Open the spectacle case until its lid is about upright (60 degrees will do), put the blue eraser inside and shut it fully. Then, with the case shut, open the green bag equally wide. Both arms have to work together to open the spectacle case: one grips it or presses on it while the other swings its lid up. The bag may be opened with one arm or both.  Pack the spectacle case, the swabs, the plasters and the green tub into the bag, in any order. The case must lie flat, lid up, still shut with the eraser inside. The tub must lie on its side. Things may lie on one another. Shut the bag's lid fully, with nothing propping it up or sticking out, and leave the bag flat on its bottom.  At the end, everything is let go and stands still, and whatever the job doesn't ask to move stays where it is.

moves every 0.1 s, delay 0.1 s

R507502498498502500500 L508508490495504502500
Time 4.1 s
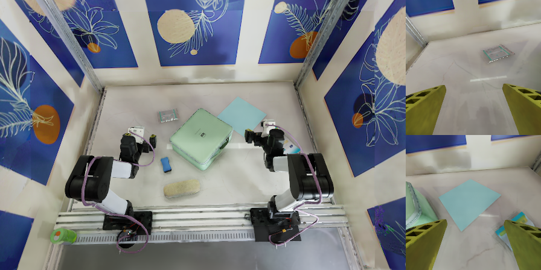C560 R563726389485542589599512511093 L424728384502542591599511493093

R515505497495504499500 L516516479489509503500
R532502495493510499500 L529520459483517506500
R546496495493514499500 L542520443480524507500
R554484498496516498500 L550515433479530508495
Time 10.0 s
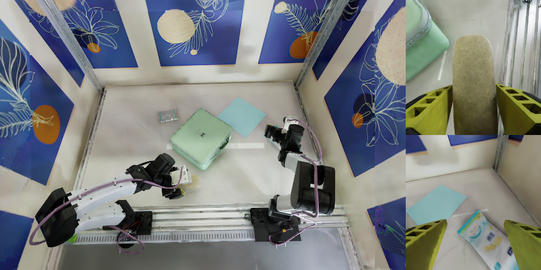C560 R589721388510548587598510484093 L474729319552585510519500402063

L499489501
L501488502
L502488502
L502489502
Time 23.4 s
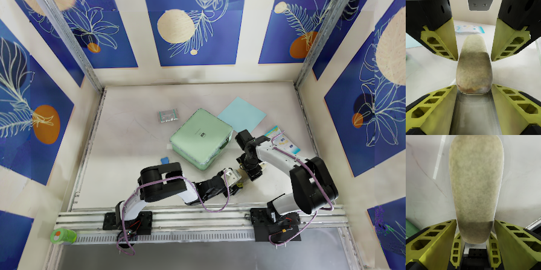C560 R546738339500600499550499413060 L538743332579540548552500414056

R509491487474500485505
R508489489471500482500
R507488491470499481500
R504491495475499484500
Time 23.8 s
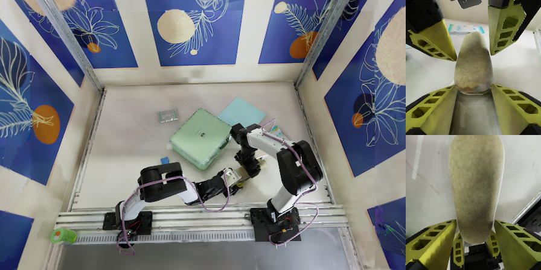C560 R546737339511597478548476416060 L538743332579540548552500414056

R503494499480499486500
R503498500489499491500
R502500502495499494500
R502502502499499496521
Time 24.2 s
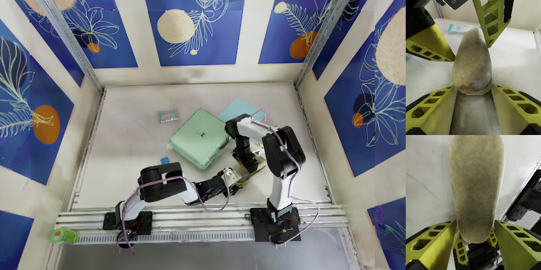C560 R545735340519590461545457422060 L538743332579540548552500414056

R501503504500499497521
R500502506505499500525
R499498508510499503513
R499493507519499508507
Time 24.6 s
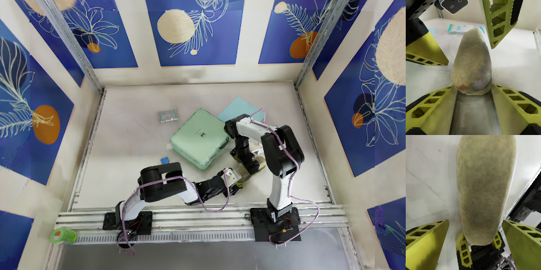C560 R545737342518591463546459421089 L538743332579540548552500414056

R498486507527499513500
R498479508534499517500
R496477512537499520500
R495481511538499521500
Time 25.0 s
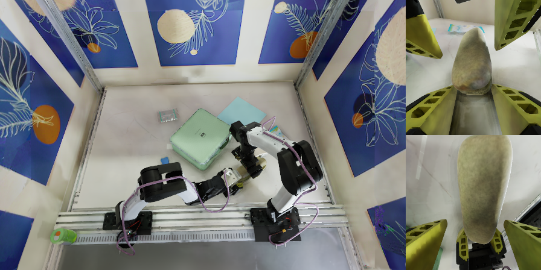C560 R545734342505599489550488414092 L538743332579540548552500414056

R494484511538499522500
R495491508535499520500 L499501500499500500507
R496495507532499519500
R497499505525499515500
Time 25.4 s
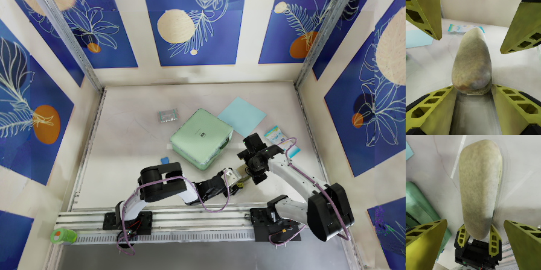C560 R546732339486596523548527417092 L538743332579540548552500414056

R497499504519499511500
R495494508513499507500
R494492510509499505500
R490491518507500503500
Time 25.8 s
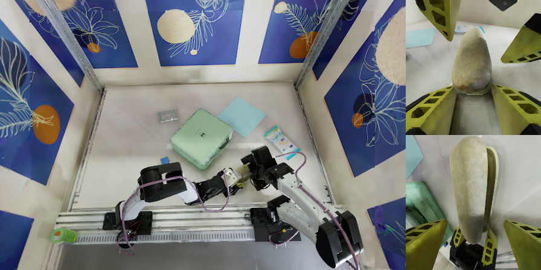C560 R548734337478590537545543422092 L538743332579540548552500414056

R487491524506500503500
R485486526504500502500
R484478527504500502500
R481466533507500504500
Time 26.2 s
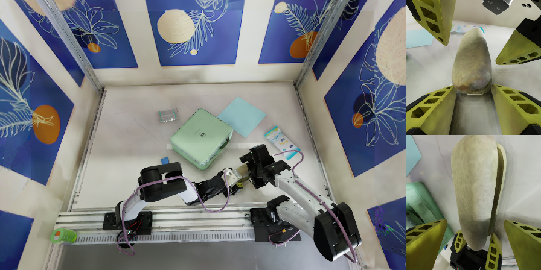C560 R547736340479591535545540420092 L538743332579540548552500414056

R479461536508500504500
R479467535506500503500
R478471535506500503500
R477472536507501504500
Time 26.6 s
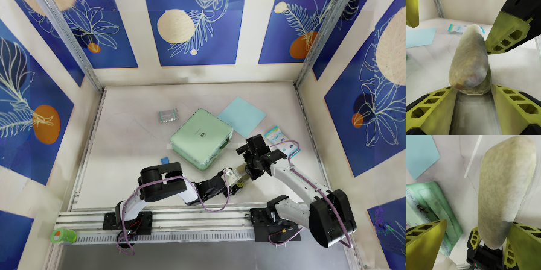C560 R542730348479591534546541421093 L538743332578540548552500415056

R477473537508501504500
R481476530507501504500
R486480522507501503500
R495483506505501503500
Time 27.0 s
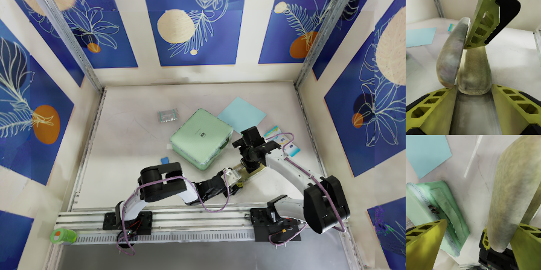C560 R539728353478592534546540421093 L538743332578540548552499415056

R501483495504501502500
R511477479502500501500
R520473463500500499500
R514461467501494497500
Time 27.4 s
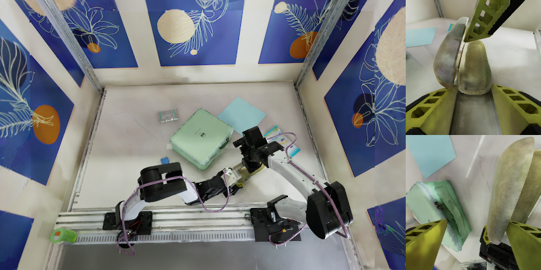C560 R540723351477590537546544423093 L538743332578540548552499415056

R505454476501487494500
R486458495504475490500
R470462509509465488500
R475480507507472489500
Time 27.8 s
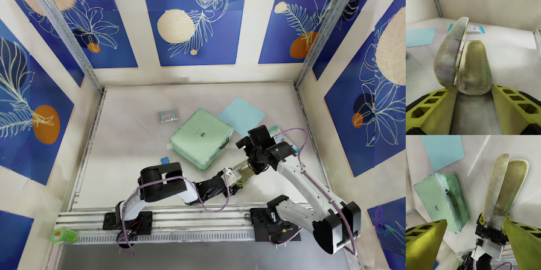C560 R538709347474589537561544435093 L538743332578540548552499415056

R489490504505483492500
R499490502505492496500
R501489503504496497500
R500489503504498498500
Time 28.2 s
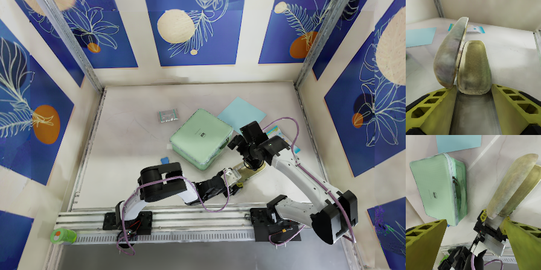C560 R535710347474591534572541444093 L538743332578540548552499415056

R500489504504499499500
R500490504504500499500
R499493502
R500496501
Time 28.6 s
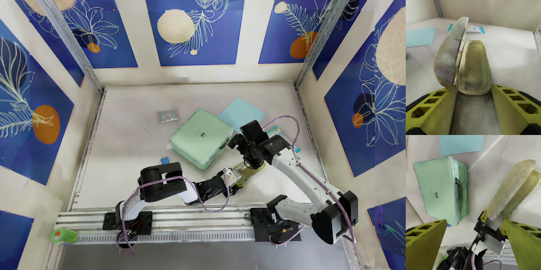C560 R535708348475590536574541446093 L538743332578540548552499415056

R500497500
R500498500
R500498500
hold
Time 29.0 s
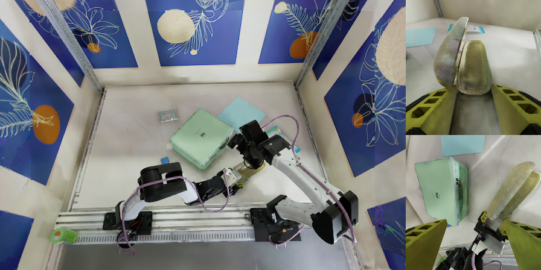C560 R535707348476590536574541447093 L538743332578540548552500415056

hold
hold
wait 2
R485497504501486496500
R470494507503472491500
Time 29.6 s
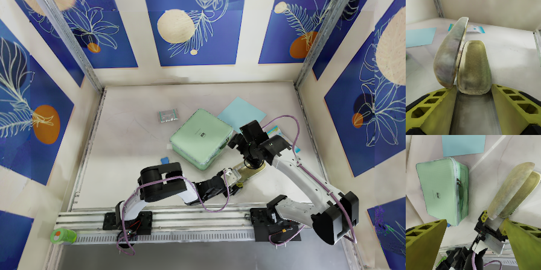C560 R535707348476590537574542448093 L538743332578540548552500415056

R458494510504461487500
R455499509505456484500
R457503507505454483500
R457503505506453483500
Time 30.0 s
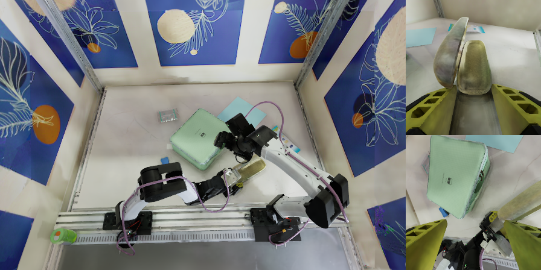C560 R521703351472590532591535479093 L538743332578540548552500415056

R457505505506452483500
R457506504506452483500
R456510503506451484500
R456513502506451484500
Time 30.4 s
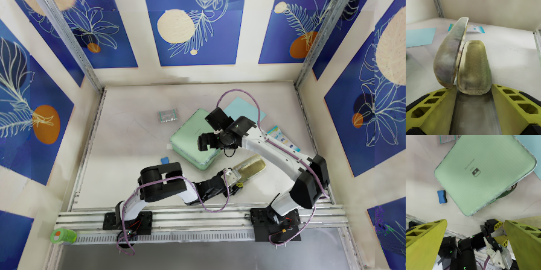C560 R505701354471592526594522526093 L538743332578540548552500415056

R456516500506451484495
R455518499506451485495
R456521497506451486500
R458524496505452486500
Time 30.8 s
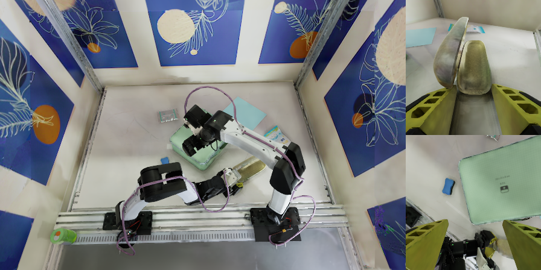C560 R489703355472594521574507567089 L538743332578540548552500415056

R458529494505451486500
R457532492505450486500
R457538489505449486500
R457541488504449487500
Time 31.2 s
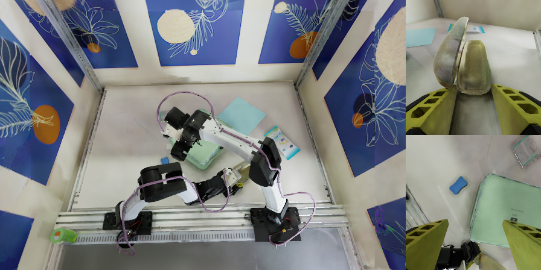C560 R474707355473595516535494593089 L538743332578540548552500415056

R457546488504451488500
R457549488504453489500
R464553489503461491500
R470556489502469493500
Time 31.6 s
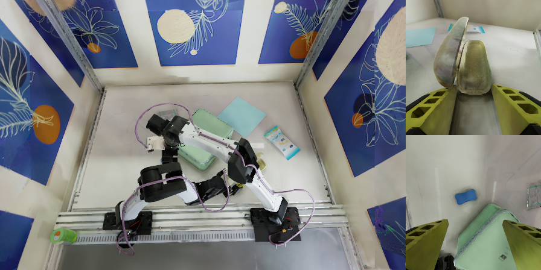C560 R457716353474596513490484598089 L538743332578540548552500415056

R486551491499482493500
R494544494497491495500
R496530498497496498500
R497524499497497499500
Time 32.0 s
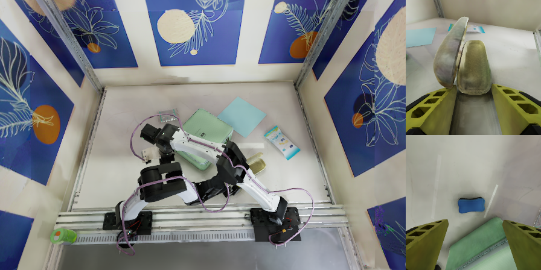C560 R453727350478597510471484594089 L538743332578540548552500415056

R499524498497498498500
R500524497497498498500
R500524497496498498500
R500524497496498497500
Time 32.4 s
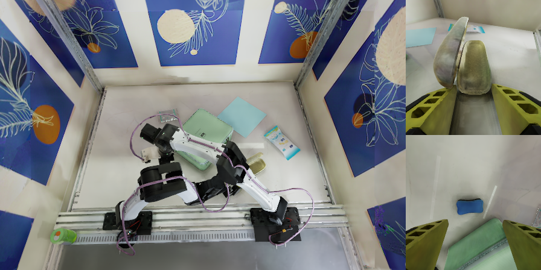C560 R452727351477597510471483594089 L538743332578540548552500415056

R500520497496498498500
R500516498497499498500
R500509498
R500502499
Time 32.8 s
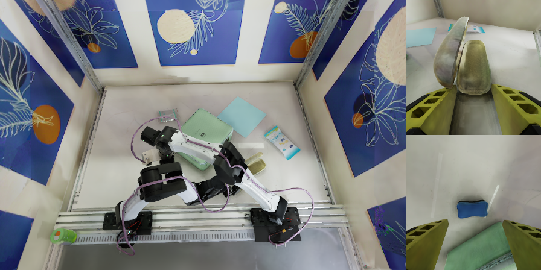C560 R453732350480598508469486594089 L538743332578540548552500415056

hold
hold
hold
hold
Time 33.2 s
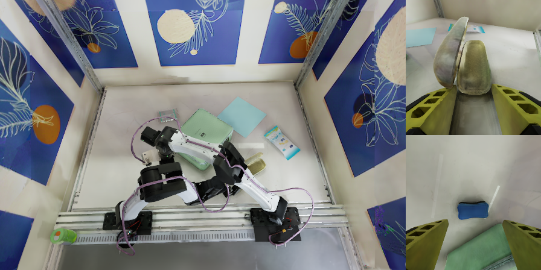C560 R452732350479598507469487594089 L538743332578540548552500415056

R497507502500499501500
R492513504501498502500
R491519504
R492522504
R496523502
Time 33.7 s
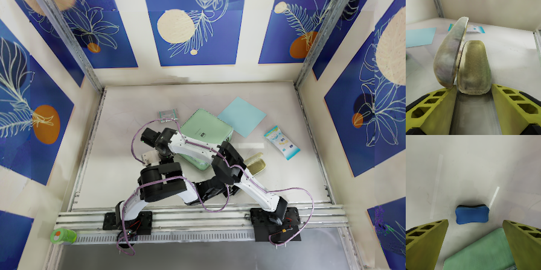C560 R451737350478597507467486594089 L538743332578540548552500415056

R497522501
R498514500500500500500
R498505501
R497499502501500501460
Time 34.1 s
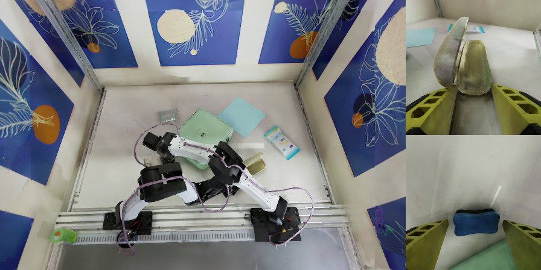C560 R452744349480598506467488594089 L538743332578540548552500415056

R497497502501500501460
R497497501500500501460
R499497501500500501460
R499497501500500501460
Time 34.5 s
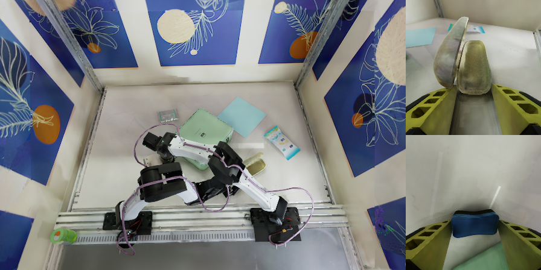C560 R451744350479598506467487594070 L538743332578540548552500415056

R499497501
R499497501
R500498500
R501498500500500499490
R503493498
R506488498499500497490
R505476498
R504465499
R501465500500501500490
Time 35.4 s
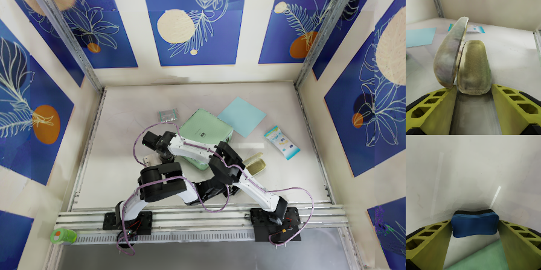C560 R451740350479598506467487593070 L538743332578540548552500415056

R502473501500501500490
R505485499
R505491498
R505494498
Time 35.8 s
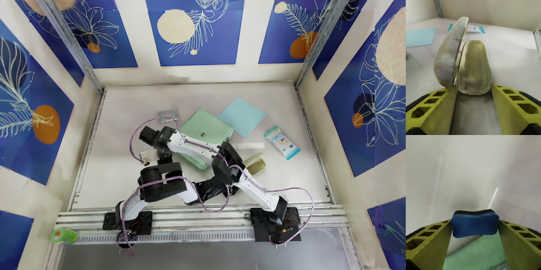C560 R449733351477597507467485593070 L538743332578540548552500415056

R505495499
R504495499
R503495499
R502495499
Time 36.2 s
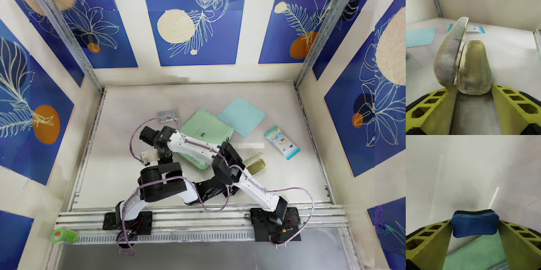C560 R450733350478597507467486593070 L538743332578540548552500415056

R501496500
hold
R502501500
R501502500
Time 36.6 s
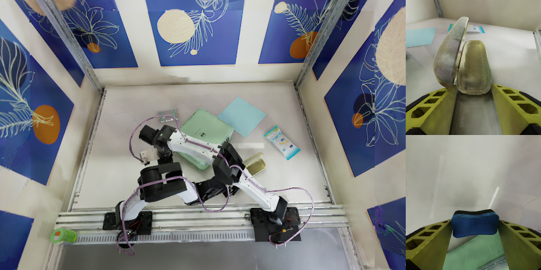C560 R450731350478597506467486593070 L538743332578540548552500415056

R500502500
R500502500
R501502500
R501502500
R500502500
R500502500
hold
R510493499500502498490
R519484499499504497490
R535464498499507496490
R547440498499510497490
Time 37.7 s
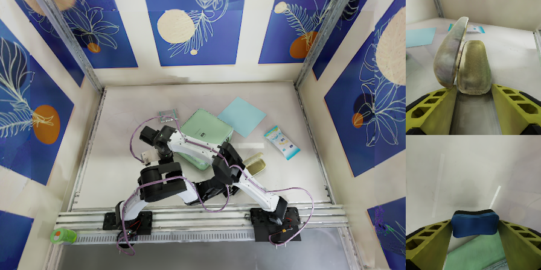C560 R453733349481598505468489594070 L538743332578540548552500415056

R557415502501513500490
R561403504503515502490
R567409503503518501490
R571422501502519499490
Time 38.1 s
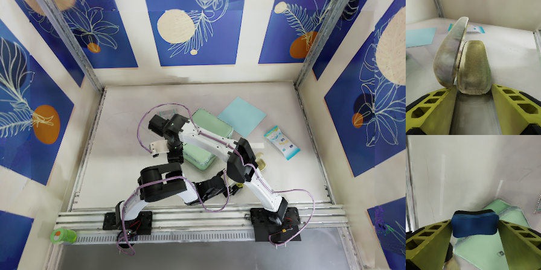C560 R467712350482598506480490598070 L538743332578540548552500415056

R577437499501522498490
R580444500501525498490
R584451498502528499490
R586455497503530500490
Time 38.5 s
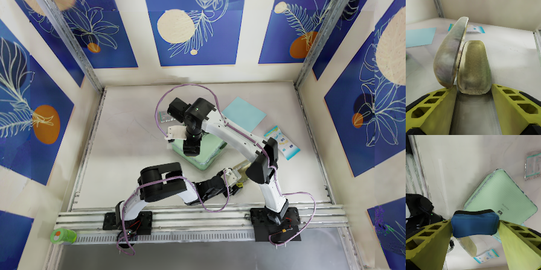C560 R487694352483598510503491600070 L538743332578540548552500415056

R589466490503532500490
R589474486504533500490
R587486480504534501490
R583494477505534502490
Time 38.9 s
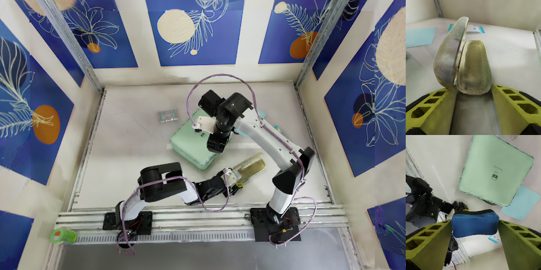C560 R514685350487598515535490593070 L538743332578540548552500415056

R575509478506534502490
R566519481508533503490
R552536490510530504490
R541546500512528505490
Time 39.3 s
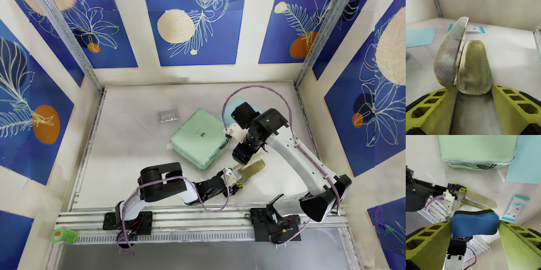C560 R540691339495599516564491576070 L538743332578540548552500415056

R529557511514524505490
R520562520515521505490
R511564527515517505490
R507563531514514504490
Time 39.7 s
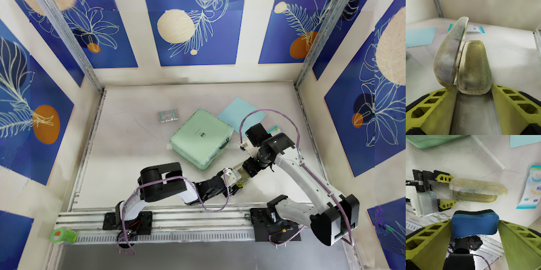C560 R552714335499599517581491558070 L538743332578540548552500415056

R498547535513508503490
R492535536511504502490
R490521533510502501490
R493515525508501500490
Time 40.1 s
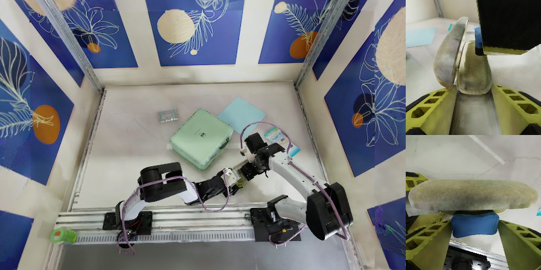C560 R553733339501599517586491551070 L538743332578540548552500415056

R496506519508501500490
R498500515508501500490
R500506512508501500490
R501516511507501500490
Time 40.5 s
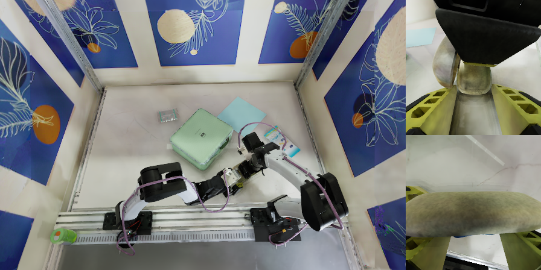C560 R552737342500598518586491550070 L538743332578540548552500415056

R502515508506501499490
R502507507505501498490
R502499508506500499514
R502498508505501499513
